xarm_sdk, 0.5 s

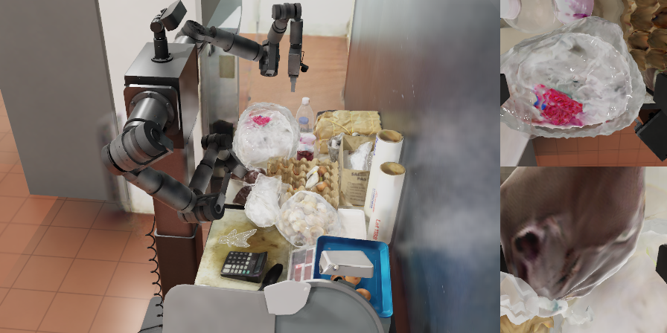R 229 240 57, 38 56 -74, -61 75 25, 80. L 420 401 371, 0 -2 -100, -3 -100 2, 80. Camera 449 -1623 1348, -8 82 -56, 99 10 0
right.set_servo_cartesian([229.5, 240.3, 56.5, 161.3, 38.6, -152.5])
right.set_gripper_position(850)
left.set_servo_cartesian([419.7, 400.6, 371.5, 179.1, -0.1, -2.0])
left.set_gripper_position(850)

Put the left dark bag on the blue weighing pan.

right.set_servo_cartesian([201.7, 253.3, 54.1, 166.7, 39.2, -133.9])
left.set_servo_cartesian([419.8, 400.6, 371.5, 179.1, -0.1, -2.0])
